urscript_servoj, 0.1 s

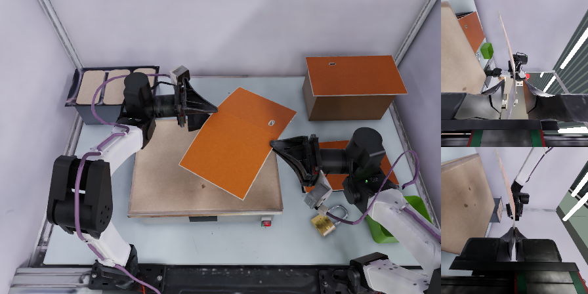R joints 19 63 36 26 -72 -90, 240 -65 299, -1 100 0, 0 0 100, 3. L joints -8 95 62 31 75 -87, 335 82 296, 12 -99 0, 0 0 100, 42. Camera -169 34 937, 54 3 -84, 4 -100 -2
servoj([0.3287, 1.0962, 0.6312, 0.4528, -1.2637, -1.5738]) # right
rq_move(245) # right
servoj([-0.1404, 1.6645, 1.0788, 0.5335, 1.3074, -1.5265]) # left
rq_move(129) # left

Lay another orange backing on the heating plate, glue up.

rq_move(255) # right
rq_move(146) # left
